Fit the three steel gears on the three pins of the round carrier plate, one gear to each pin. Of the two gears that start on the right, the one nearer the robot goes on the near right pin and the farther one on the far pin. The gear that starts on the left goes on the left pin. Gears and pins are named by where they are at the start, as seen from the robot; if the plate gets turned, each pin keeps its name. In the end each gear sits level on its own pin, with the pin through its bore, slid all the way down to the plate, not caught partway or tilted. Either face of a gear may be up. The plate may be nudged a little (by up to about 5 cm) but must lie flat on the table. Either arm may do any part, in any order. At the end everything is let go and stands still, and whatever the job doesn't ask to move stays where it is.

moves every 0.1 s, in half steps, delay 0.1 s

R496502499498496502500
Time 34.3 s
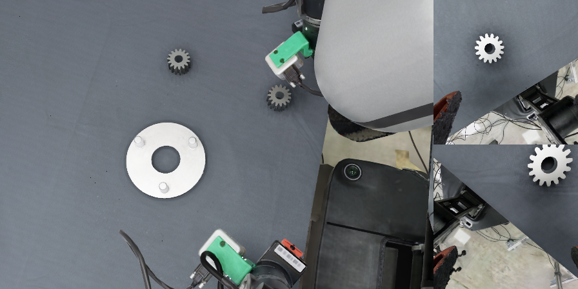C571 R548684346517597483458523588090 L519678266505595530563474573091

R485510495498488509500
R472520494496476517500
R461530491495468524500
R457536491498462525500
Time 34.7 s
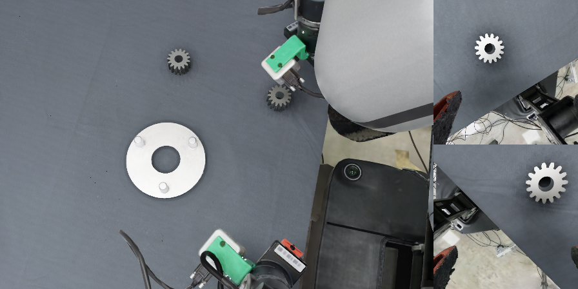C571 R544686346510598482445520581090 L519678266505595530563474573091

R457536489500460527500
R458534489501462524500
R465530492503464522500
R472524494504472518500
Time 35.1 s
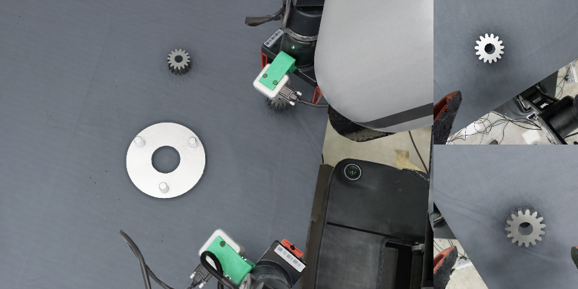C571 R533693344494599484419505559090 L519678266505595530563474573091

R485516495502484510500
R495508495501494504500
R499504496
hold
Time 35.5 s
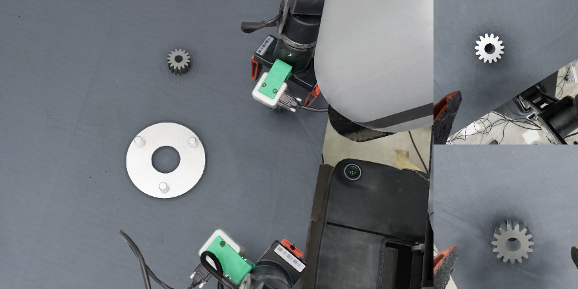C571 R531695344491598485415501553090 L519678266505595530563474573091

hold
hold
hold
R498512498500500500474
R498524498500500500474
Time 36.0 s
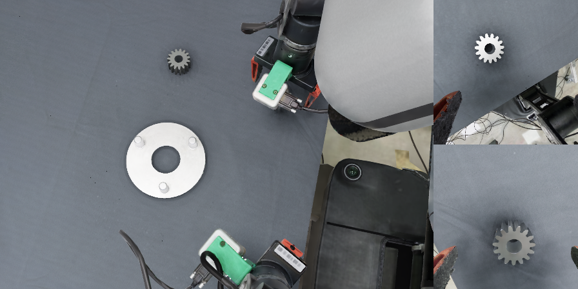C571 R531695344491598485415500553085 L519678266505595530563474573091

R501532496498502498485
R503520493
R503520497500500498495
R502524498500500500495
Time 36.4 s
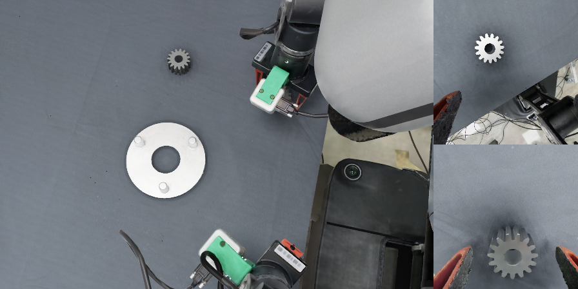C571 R531700344491598485415500553064 L519678266505595530563474573091

R503528497
R505518497498500498469
R503506497498500498469
R500500498498500500482
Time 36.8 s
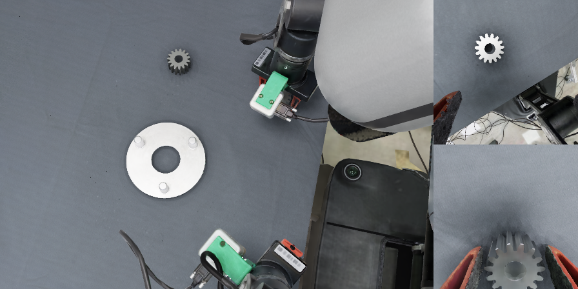C571 R531704344491598485415500553045 L519678266505595530563474573091

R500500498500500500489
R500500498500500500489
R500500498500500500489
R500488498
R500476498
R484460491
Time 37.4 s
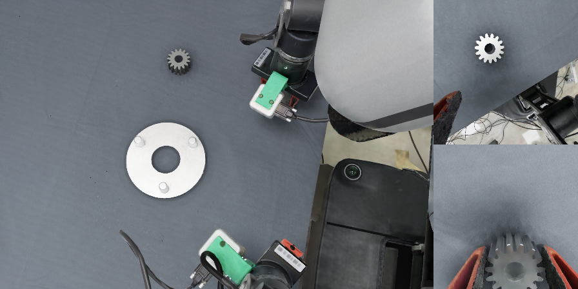C571 R531703344491599485416501554042 L519678266505595530563474573091

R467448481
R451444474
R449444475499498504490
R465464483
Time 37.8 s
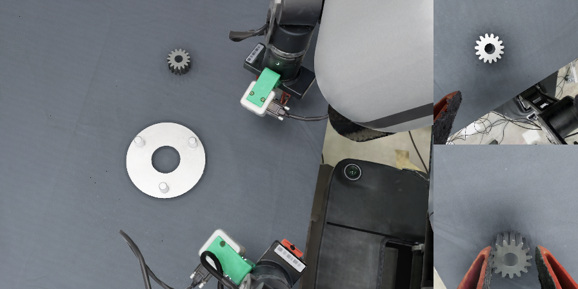C571 R527695341492599485416502554032 L519678266505595530563474573091

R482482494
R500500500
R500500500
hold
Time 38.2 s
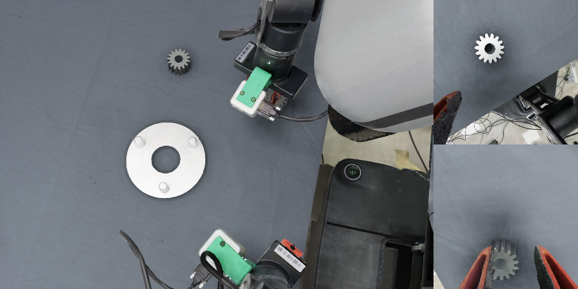C571 R523692339491598484416501554031 L519678266505595530563474573091

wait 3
R505502505500500500534
R510506508500500500534
R512510509500500500521
R514510509
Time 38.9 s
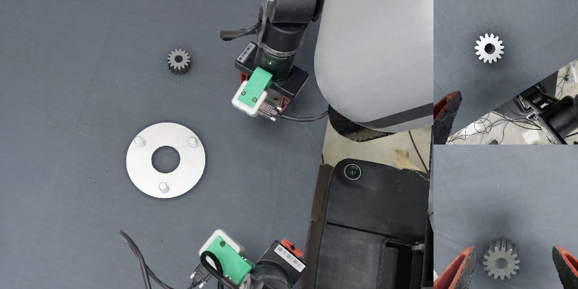C571 R524692340491598484416501554062 L519678266505595530563474573091

R514508509
R512508508
R512506508
R510506506
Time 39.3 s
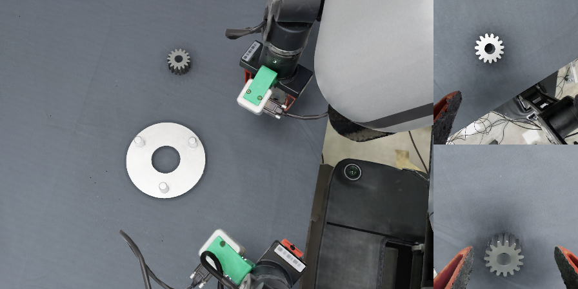C571 R526694341491598485416500554063 L519678266505595530563474573091

R510506506
R510506506
R509504504
R507504505
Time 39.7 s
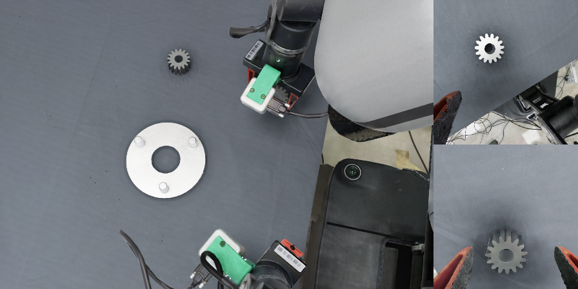C571 R527695342491598485416500554063 L519678266505595530563474573091

R507504503
R507504505
R509504504
R507504505
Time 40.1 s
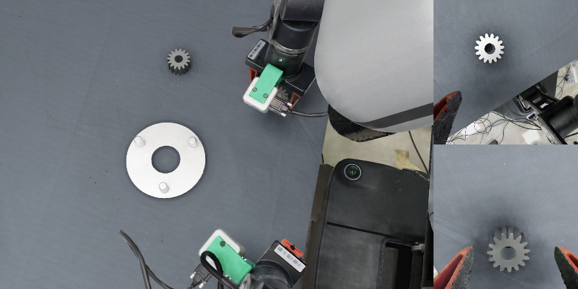C571 R528695343491598485416500554063 L519678266505595530563474573091

R507504503
R507504503
R507504503
R507502503
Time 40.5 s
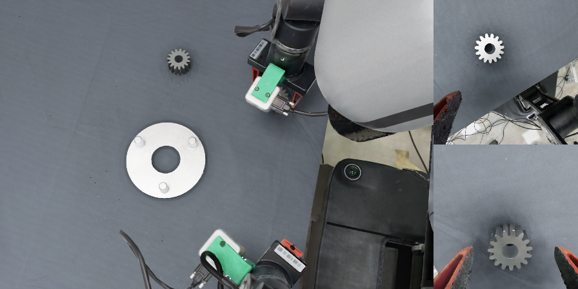C571 R529696343491598485416500554063 L519678266505595530563474573091

R505502503
hold
hold
hold
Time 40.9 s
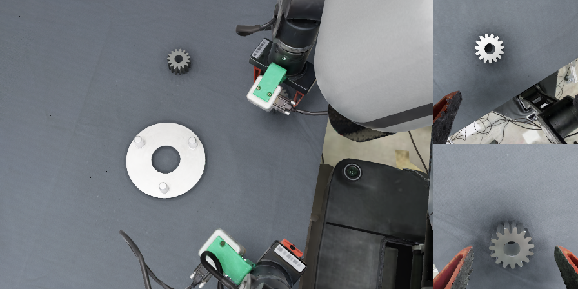C571 R530696344491598485416501554063 L519678266505595530563474573091

hold
R502512498500494500500
R499522494500486500500
R501530494500490500500
R499532496
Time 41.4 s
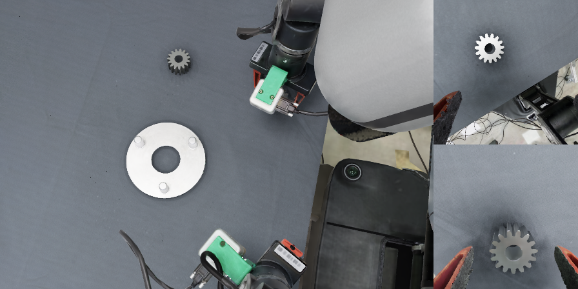C571 R530699343491598484413500548063 L519678266505595530563474573091

R503530497
R504518499500502498467
R502508498500502498467
R500502498500500500479
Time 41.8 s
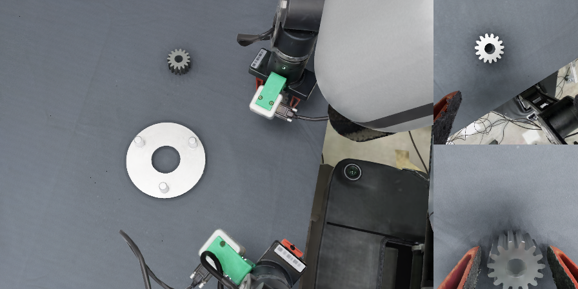C571 R530703343491598484412500548047 L519678266505595530563474573091

R498502498500500500489
R500502500500500500489
R500502498500500500489
R500490498
R500478498
R484462491
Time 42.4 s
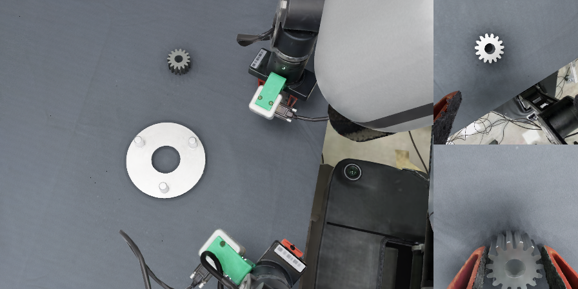C571 R530703343492598484413500549042 L519678266505595530563474573091

R465448481
R451442476
R449440473499496504490
R465460481
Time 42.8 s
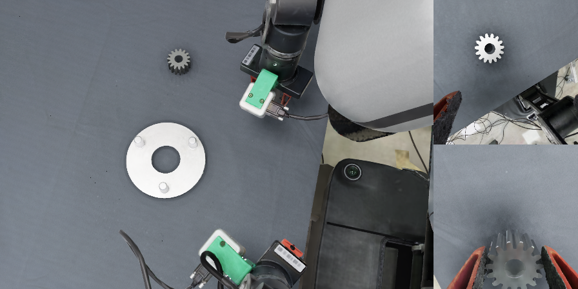C571 R526695340494599484413502550042 L519678266505595530563474573091

R478480493499498506490
R494492499
R498496502
R498496502
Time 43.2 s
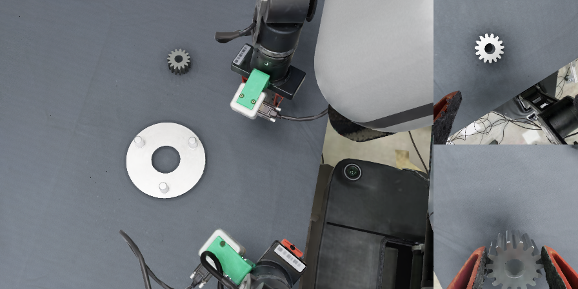C571 R522692339492598484413501549042 L519678266505595530563474573091

R498496502
R500496500
hold
hold
hold
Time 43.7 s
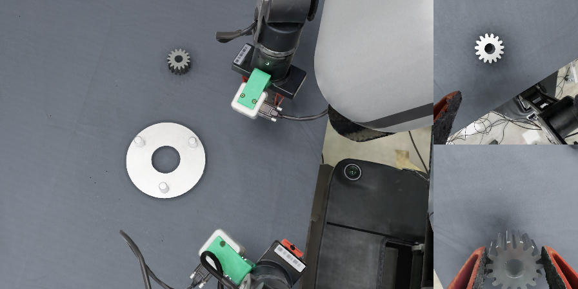C571 R523691339492598484413501549042 L519678266505595530563474573091

hold
R488502494500506500490
R461506482502522500490
R428508465502540500490
R405504446500548500490
R403498434498550502490
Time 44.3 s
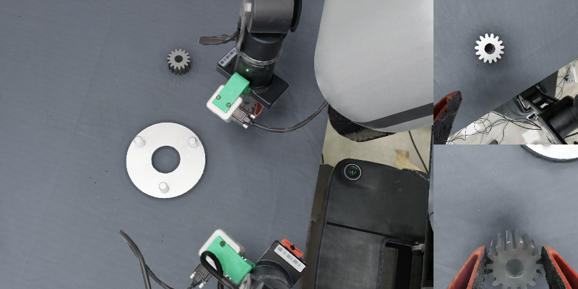C571 R513692336489599487426501567042 L519678266505595530563474573091

R414494438498544502490
R444492451498526502490
R475494473500508500490
R495498489
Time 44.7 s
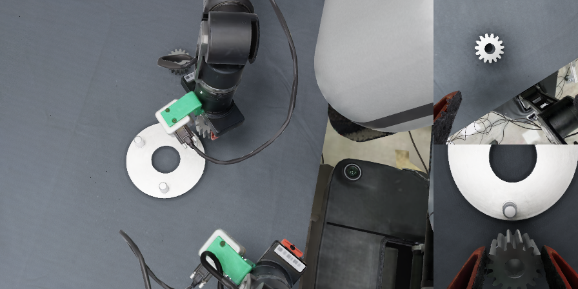C571 R499692327485598490446500584042 L519678266505595530563474573091

hold
hold
hold
R495504497
R490504492
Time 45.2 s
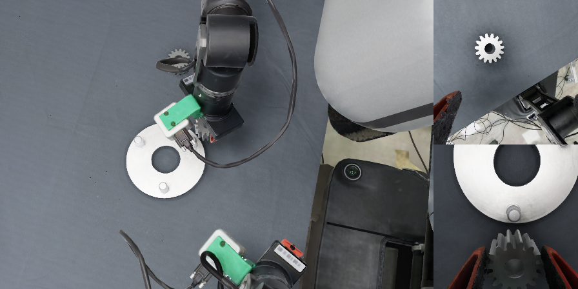C571 R499692326485598490446500584042 L519678266505595530563474573091

R490504490
R490502490
R490502492
R492502492
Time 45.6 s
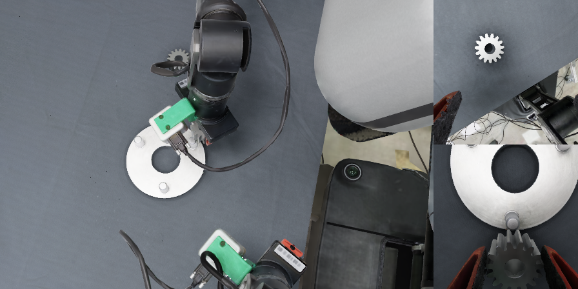C571 R497692325485598491446500584042 L519678266505595530563474573091

R494500491
R494500491
R492502492
R492502492
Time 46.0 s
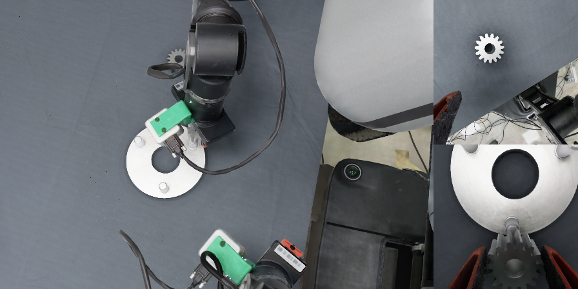C571 R496693324485598491446500584042 L519678266505595530563474573091

R494502491
R496500491
R494500491
R494500493
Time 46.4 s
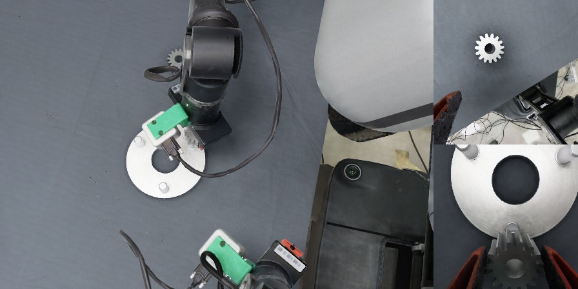C571 R495693323485598491446500584042 L519678266505595530563474573091

R494502493
R494502493
R494502491
R494500493
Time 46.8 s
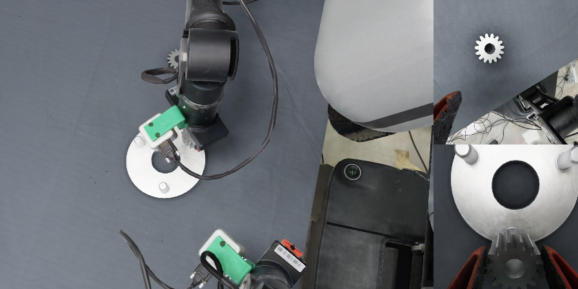C571 R494693322485598491446500584042 L519678266505595530563474573091

R497500495
R499500496
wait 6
R498502502
R499502504
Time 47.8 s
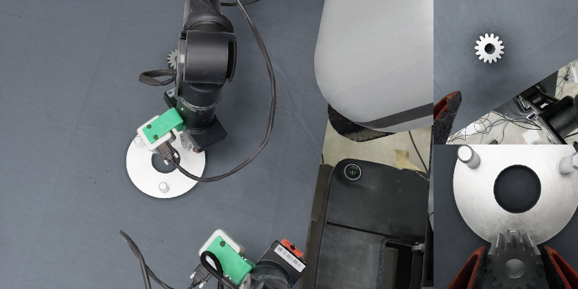C571 R493693322485598490446500584042 L519678266505595530563474573091

R497504507
R497506507
R499508506
R501508506
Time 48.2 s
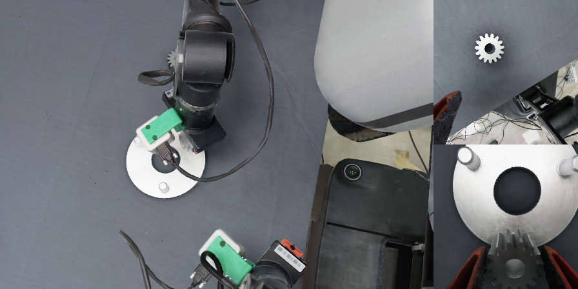C571 R493694322485598490445500584042 L519678266505595530563474573091

R501510504
R501510504
R501510504
R501510504
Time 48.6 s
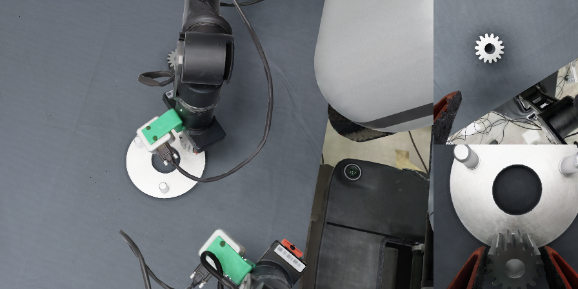C571 R493695322486598490446500584042 L519678266505595530563474573091

R500512502
R500512502
R500512502
R500510502
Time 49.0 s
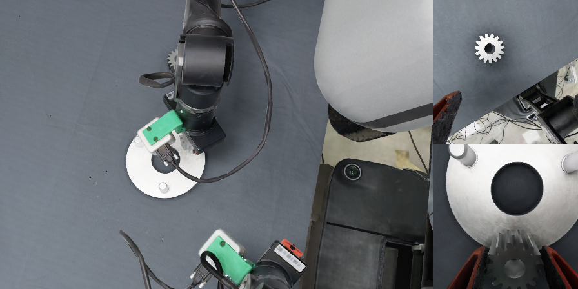C571 R493697322486599490446500584042 L519678266505595530563474573091

R501510504
R501510504
R501510504
R500510502
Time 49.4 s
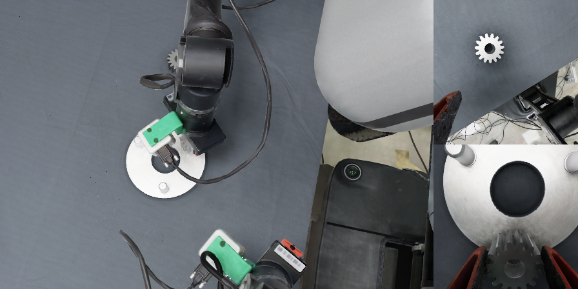C571 R493698322486598490446501584042 L519678266505595530563474573091

R500510502
R501510504
R501510504
R500510502
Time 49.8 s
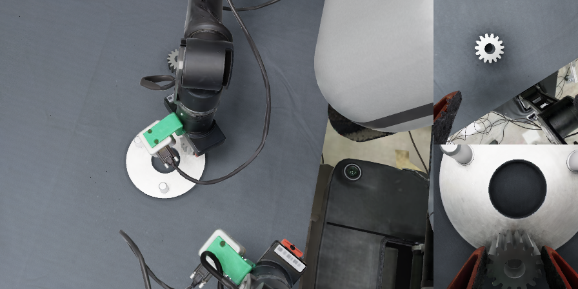C571 R493699322486598490446501584042 L519678266505595530563474573091

R500510502
R502510502
R503508503
R500506502
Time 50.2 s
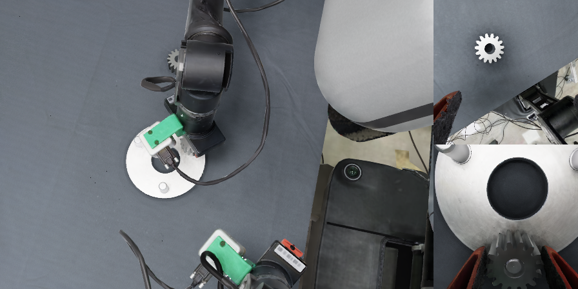C571 R493701322486599490446500584042 L519678266505595530563474573091

R500504502
R501504504
R501504504
R501502504
R498502502
R500502500500500500523
R500502502500500500523
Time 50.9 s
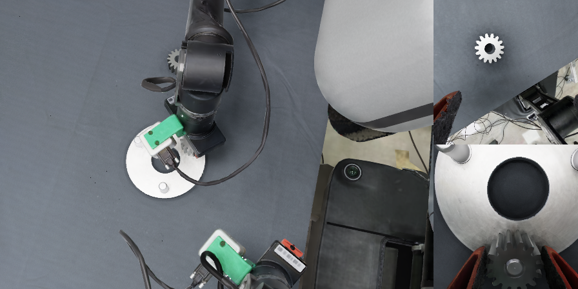C571 R493701322485598490446500584045 L519678266505595530563474573091

R500502502500500500516
hold
hold
hold
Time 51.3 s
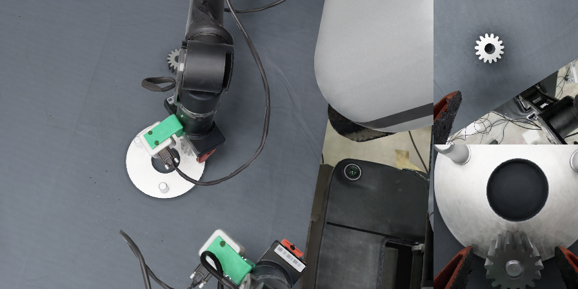C571 R493701322485598490446500584064 L519678266505595530563474573091

hold
R500478500
R500458500
R494444518
R488442536
R487464532
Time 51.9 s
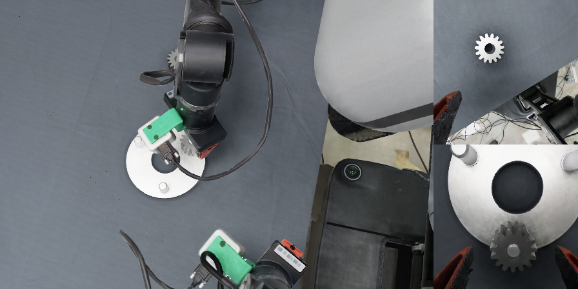C571 R493695323486598489445501584064 L519678266505595530563474573091

R491484516
R498494502
R502496498
R503498497
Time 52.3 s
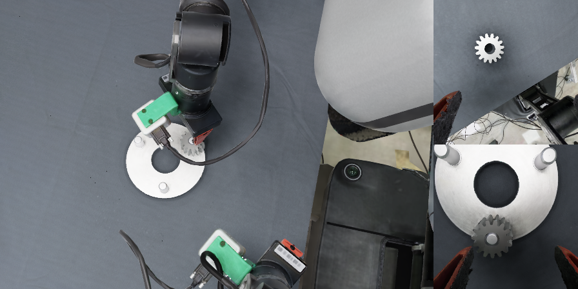C571 R491692327485598491446500584064 L519678266505595530563474573091

R503498497
hold
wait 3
R498500509
R491506531503494497500
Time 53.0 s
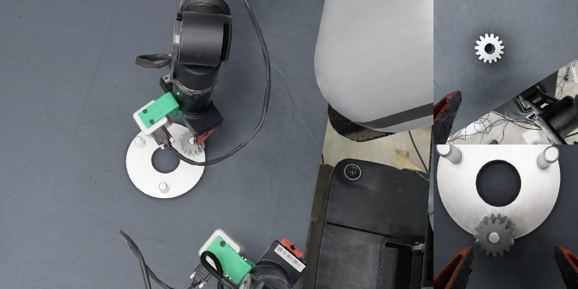C571 R492692327485598490446500584064 L519678266505595530563474573091

R483512561509488494500
R476514592513488493500
R474514611513486493500
R476512618510486491500
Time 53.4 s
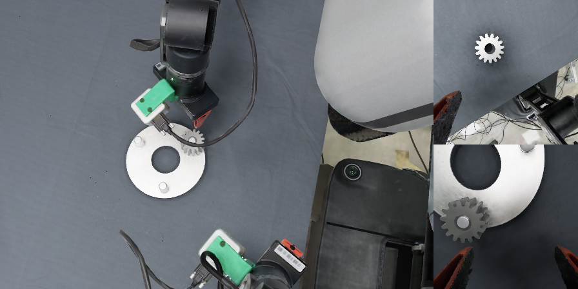C571 R489694340491599494434499575064 L519678266505595530563474573091

R478508620508488490500
R480504611506492492500
R486500589503496495500
R491500560502498498500
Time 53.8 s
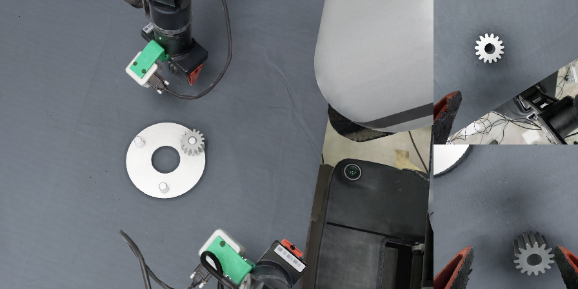C571 R486695357497600496427500568064 L519678266505595530563474573091

R495500532
R497500513
hold
hold
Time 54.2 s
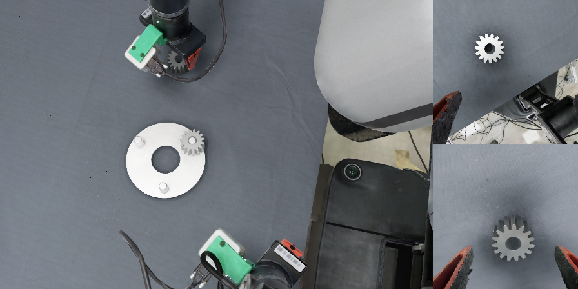C571 R486695362498600497427501568064 L519678266505595530563474573091

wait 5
R502512500
R504524499500502500500
R508532500
R508524498
R505524497
